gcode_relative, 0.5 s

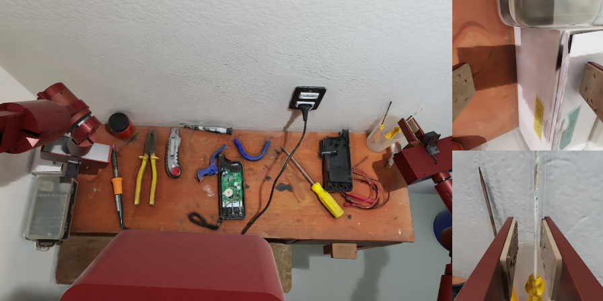R 554 -449 144, 93 35 -9, 35 -93 -8, 14. L 433 383 82, 4 47 -88, -1 88 47, 72. Camera 184 -22 912, 34 2 -94, 5 -100 0

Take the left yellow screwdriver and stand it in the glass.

T1 G91 G1 X-57.4 Y-20.8 Z24.8 A0.0 B-0.3 C-0.1 S30.2
T2 G91 G1 X0.2 Y-3.5 Z4.4 A0.0 B0.0 C0.0 S72.0
